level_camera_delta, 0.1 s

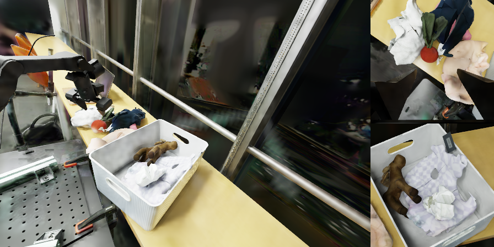R -355 386 640, 6 95 31, 98 1 -20, 86. Camera 545, 11 48 87, 98 -22 0

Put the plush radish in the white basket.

R479512514499499501501
